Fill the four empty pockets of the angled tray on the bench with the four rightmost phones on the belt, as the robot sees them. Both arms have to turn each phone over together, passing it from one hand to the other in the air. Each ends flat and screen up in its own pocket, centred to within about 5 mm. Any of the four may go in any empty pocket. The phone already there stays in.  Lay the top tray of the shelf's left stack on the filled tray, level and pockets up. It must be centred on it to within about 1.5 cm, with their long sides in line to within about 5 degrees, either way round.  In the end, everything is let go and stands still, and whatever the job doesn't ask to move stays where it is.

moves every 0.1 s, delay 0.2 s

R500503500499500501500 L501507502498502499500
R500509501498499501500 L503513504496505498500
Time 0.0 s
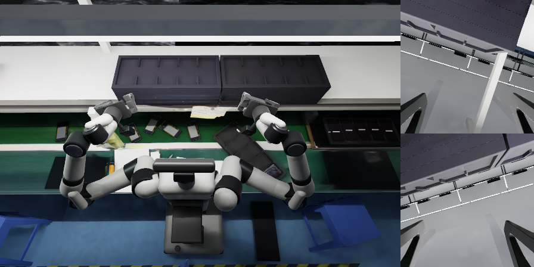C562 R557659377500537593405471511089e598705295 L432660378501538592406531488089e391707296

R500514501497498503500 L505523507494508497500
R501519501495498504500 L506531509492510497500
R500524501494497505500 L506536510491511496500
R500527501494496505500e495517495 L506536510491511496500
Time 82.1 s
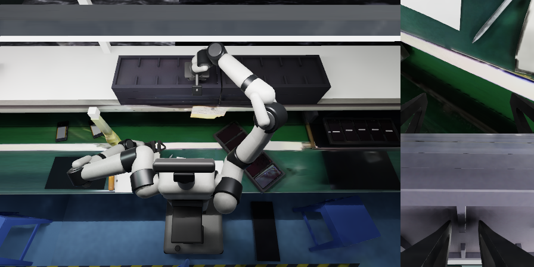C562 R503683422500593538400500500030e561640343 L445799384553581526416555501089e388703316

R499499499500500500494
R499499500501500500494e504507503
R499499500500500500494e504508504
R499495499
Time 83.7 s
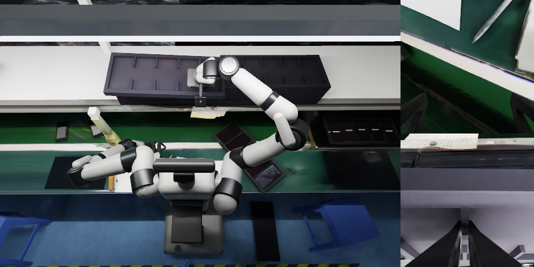C562 R506669401495588547400495500008e578643328 L445799384553581526416555501089e388703316

R520492467509501506494e534528472
R513490480507501504494
R514493481506502504494
R517496475507502505494
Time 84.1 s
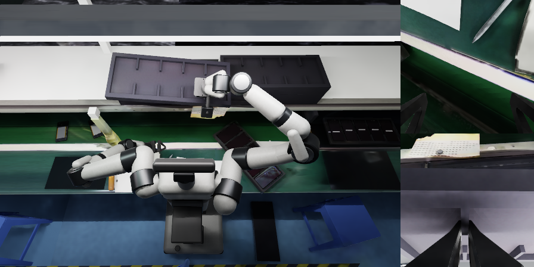C562 R511669392492584553401490501008e587649321 L445799384553581526416555501089e388703316

R521495468509501507494
R514494480506501505494
R515498480505501505494
R519502475505502506494
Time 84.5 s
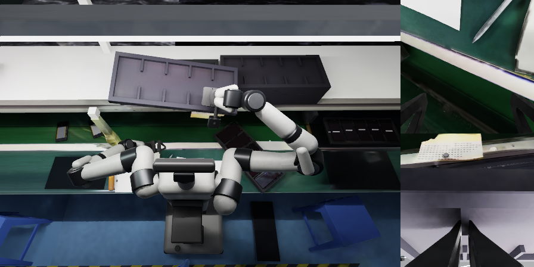C562 R518667382487578561402483501008e596664314 L445799384553581526416555501089e388703316

R523503470506502509494
R516502483503502506494
R516508484501500506494
R520516480500499506494
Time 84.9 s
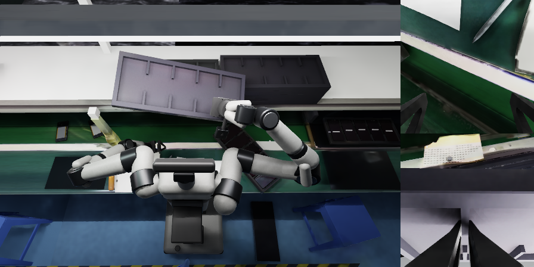C562 R524667373481573566403474501008e600681309 L445799384553581526416555501089e388703316

R525519476501500509494
R517512486501501506494e495534474
R514517490498499506494e494526470
R514527491493496508494
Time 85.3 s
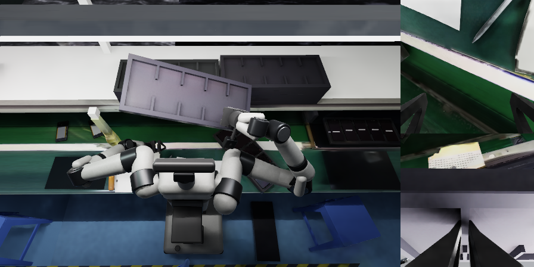C562 R531672366475570567406466500008e600698304 L445799384553581526416555501089e388703316

R519534489492497510494
R513520491496499506494
R511523496495498505494e492514475
R511530497493495505494e492511473
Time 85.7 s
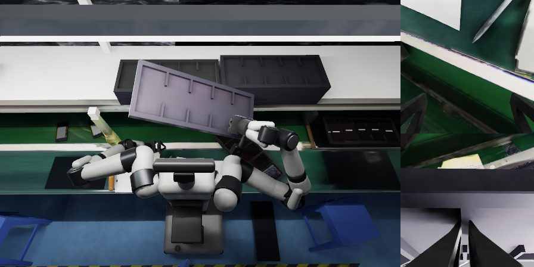C562 R536680362466570563409458498008e597709295 L445799384553581526416555501089e388703316

R515536498491496508494
R510522499494498506494
R510522500495498504494
R510527500494496504494
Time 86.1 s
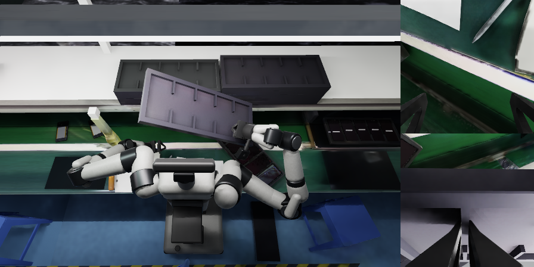C562 R541693361457573552413450498008e594715286 L445799384553581526416555501089e388703316

R513536501491496505494
R509521500495498503494
R509520500496498501494
R511527500495497500494
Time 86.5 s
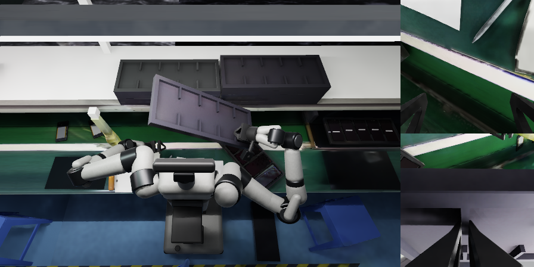C562 R545704361450575543416445498008e593717283 L445799384553581526416555501089e388703316

R514536501492497500494
R509522500495498499494
R509522500496498496494
R511530501495497494494
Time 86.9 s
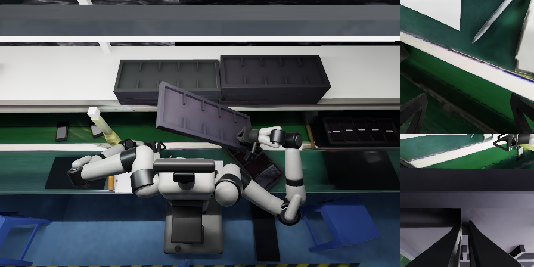C562 R548714362447577535417444499008e593718281 L445799384553581526416555501089e388703316

R514538501493497494494
R509523500495498496494
R509522501496498494494
R512530502496497491494
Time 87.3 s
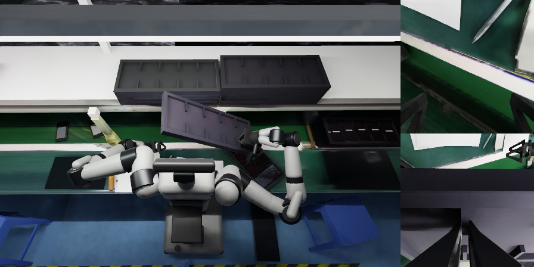C562 R552725362450582527415448500008e594717282 L445799384553581526416555501089e388703316

R515538502495496489494
R510521501497498493494
R510521501497498491494
R513528502497498488494
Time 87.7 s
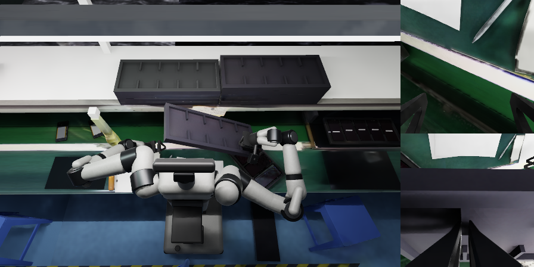C562 R556736363457588520410456499008e595717284 L445799384553581526416555501089e388703316

R515536502496498486494
R515532501497500487494e503495503
R516531500498501488494e501497499
R515532497497502489494
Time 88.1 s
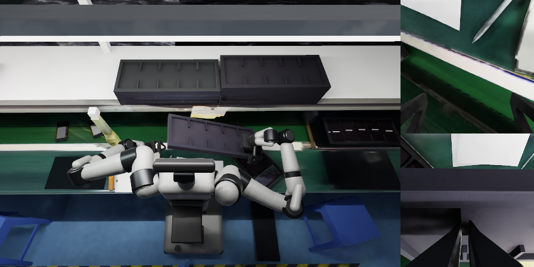C562 R561748364471595514405470501008e596716286 L445799384553581526416555501089e388703316

R509520497498502493494
R509518496500505494494
R515524495501509493494
R518528495500510492494
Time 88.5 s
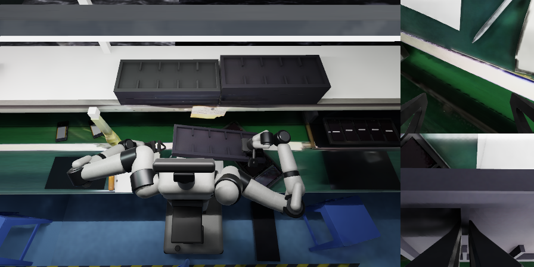C562 R567759363485598511401484503008e596717286 L445799384553581526416555501089e388703316

R518525493502513493494
R520525492504516492494
R513517493503512496494
R512515491503513498494
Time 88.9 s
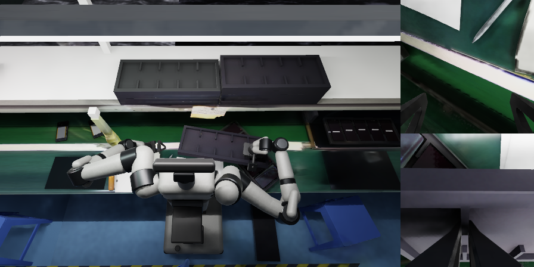C562 R573768361497599513401495515008e593722280 L445799384553581526416555501089e388703316

R516516491505516496494
R521519488505520496494e466522472
R518518486505520497494e463523475
R519518486506520497494
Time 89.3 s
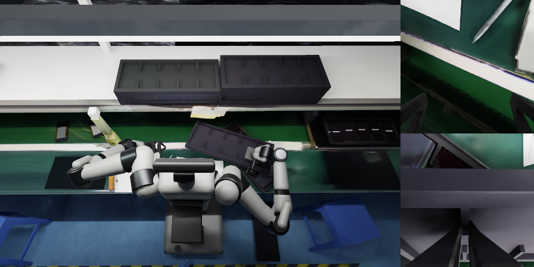C562 R581777358508598519407501537008e582731271 L445799384553581526416555501089e388703316

R517518486507520497494
R518518487506520497494
R517519487506519497494
R515518489505516498494e448528506
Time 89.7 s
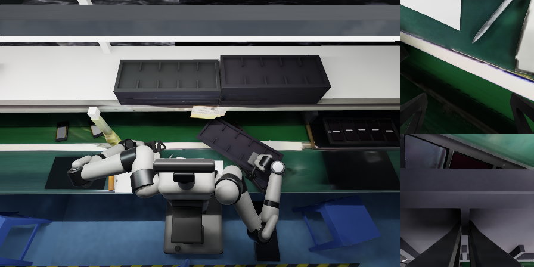C562 R589784353519596523420502560008e566741264 L445799384553581526416555501089e388703316

R511515490504513498494e451527513
R509511495503510498494
R509509495503509498494
R505507498503506499494
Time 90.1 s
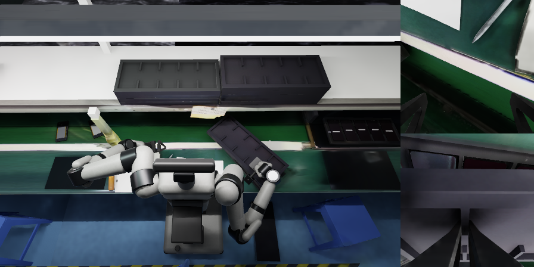C562 R594792348527594523434501575008e549750265 L445799384553581526416555501089e388703316

R506506497502505499494e484507507
R504506496501503499494e486506507
R503506497501503500494
R503506498
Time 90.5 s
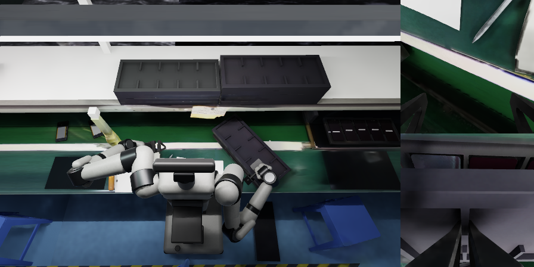C562 R596796348530593523440499580008e543752267 L445799384553581526416555501089e388703316

R504506497500502499494
R504506497
R503505496e493502502
R502503496e494502502
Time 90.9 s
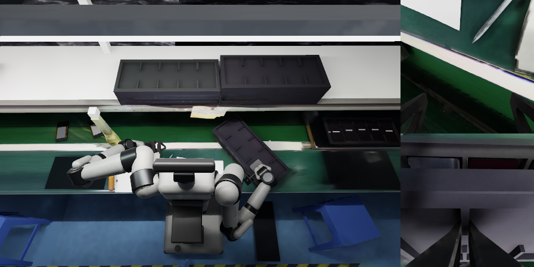C562 R596798348530592524440499580008e541753268 L445799384553581526416555501089e388703316

R502501496
R502500498
R502499498
R502500498
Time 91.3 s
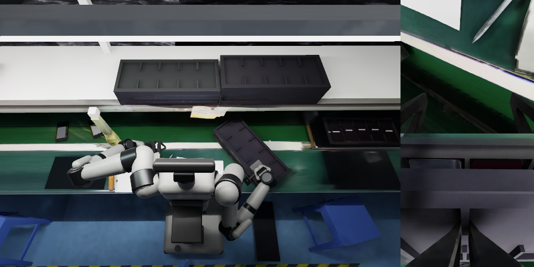C562 R597799347531592523441499581008e540753268 L445799384553581526416555501089e388703316

R502500498
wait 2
R501507500
R501513501
R501519502
R501521502
R502521500e500501500
R502520500500500499494e498502501
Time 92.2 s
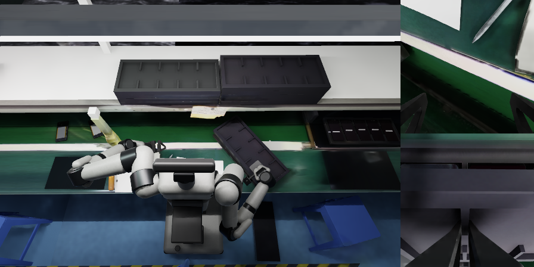C562 R597804349531592524441498581008e540753268 L445799384553581526416555501089e388703316

R501516501
R500512503
R502508500
R502507500e495503504
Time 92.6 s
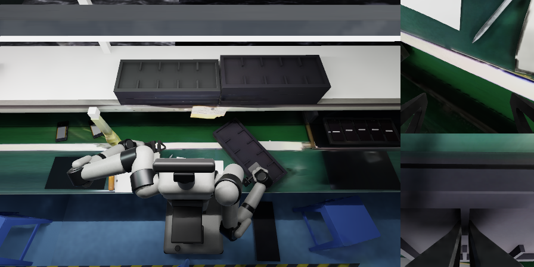C562 R597812349531592524441499581008e540753268 L445799384553581526416555501089e388703316

R501505500e493504506
R499504500
R499502501500499500524
R500501501500499500524
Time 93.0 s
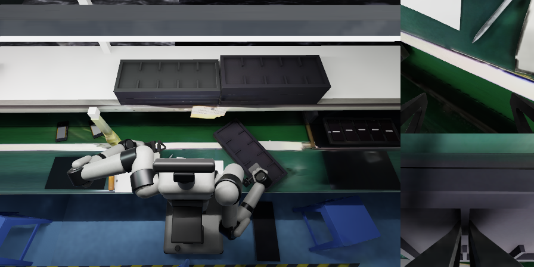C562 R598814349532592524442499581008e539754269 L445799384553581526416555501089e388703316

R500500500500500500520e492504507
Re490505508
R500496500
R501492500
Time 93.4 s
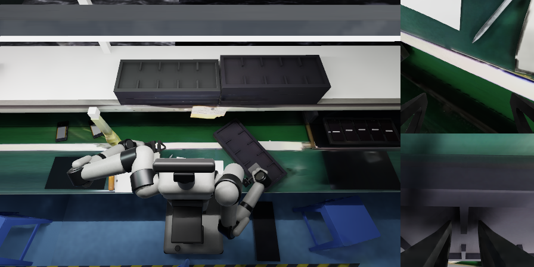C562 R597815349531592524441498581030e538755270 L445799384553581526416555501089e388703316

R502483500
R503476501
R506470503500500499531
R506467504500500500531
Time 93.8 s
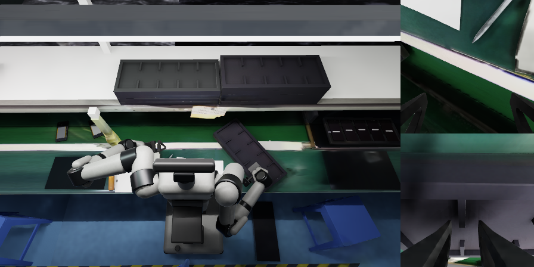C562 R597811349530592525441498581030e536756273 L445799384553581526416555501089e388703316

R507473504500501499520
R504483505e502502510
R502493501e505499499
R504498496
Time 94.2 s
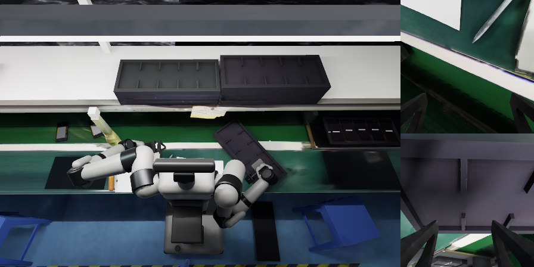C562 R599800351530592525441497580060e534758281 L445799384553581526416555501089e388703316

R504502493
R504502494
R503502494
R503502494
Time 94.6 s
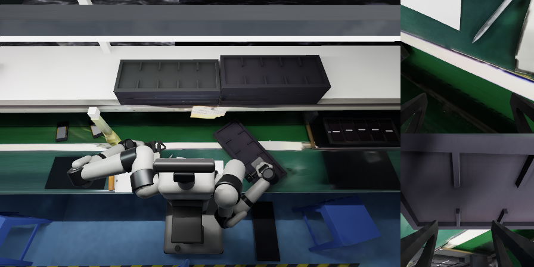C562 R599798352529592526440496580060e536758281 L445799384553581526416555501089e388703316

R503501496
R502501497
hold
hold
hold
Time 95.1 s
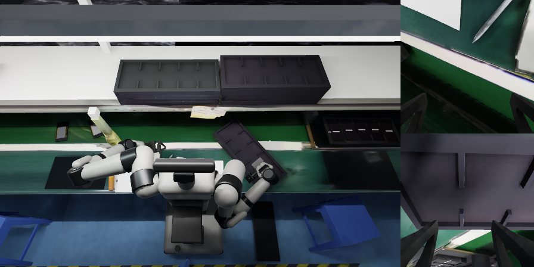C562 R599799351530592525440498580060e536758280 L445799384553581526416555501089e388703316

hold
hold
hold
hold
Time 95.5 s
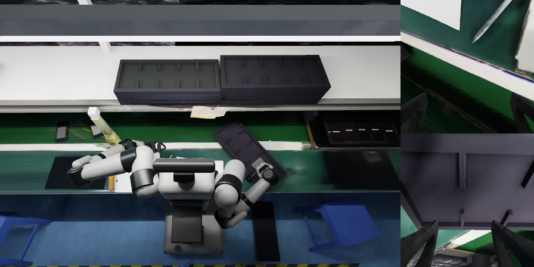C562 R600799351531592525441498580060e535758280 L445799384553581526416555501089e388703316

hold
hold
hold
hold
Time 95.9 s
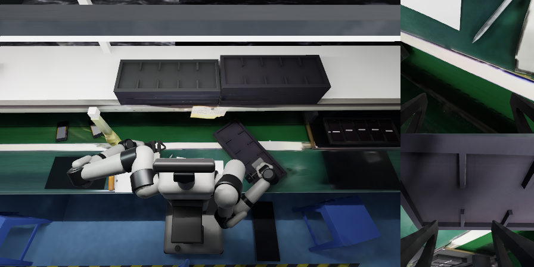C562 R600799351530592525441498580060e535758280 L445799384553581526416555501089e388703316

hold
hold
hold
